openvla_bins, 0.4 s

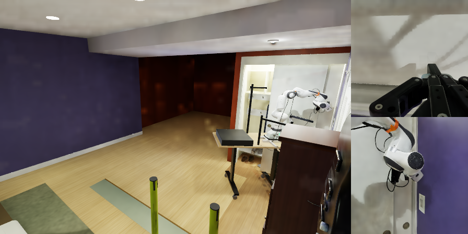R 2232 -164 2626, 76 -3 64, 11 -98 -18, 0. Camera 1067, 0 -96 -26

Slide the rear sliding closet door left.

139 127 130 128 128 128 0
